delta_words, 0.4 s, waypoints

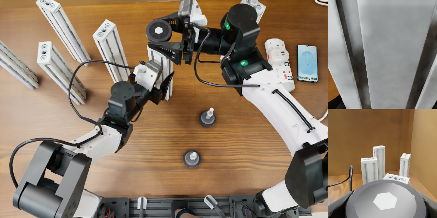R -28 541 356, -99 0 16, 16 1 99, 57. L -15 733 361, 57 20 80, 81 0 -58, 60. Camera 911, -2 95 31, 100 2 0

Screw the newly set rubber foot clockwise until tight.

R right 10 down 5 away 14 tipnear 1 cw 36 tipright 1 close 13 L left 1 tipnear 1 ccw 1 close 17
